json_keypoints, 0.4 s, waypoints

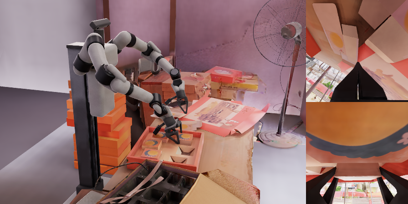R 507 -138 47, 48 6 -87, -9 100 2, 80. L 457 191 67, 38 -29 -88, -19 91 -38, 0. Camera 906 -1661 824, -32 88 -34, 94 34 0
{"right": {"points": [448.8, -145.0, 151.4, 511.5, -187.4, 45.8, 502.1, -88.2, 47.5]}, "left": {"points": [411.5, 225.3, 172.3, 454.8, 200.0, 62.8, 458.6, 181.9, 70.3]}}

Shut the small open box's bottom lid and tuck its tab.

{"right": {"points": [460.1, -139.5, 156.0, 522.8, -181.4, 50.9, 514.4, -85.0, 52.0]}, "left": {"points": [411.9, 225.2, 172.1, 455.4, 199.9, 62.7, 459.3, 181.8, 70.3]}}
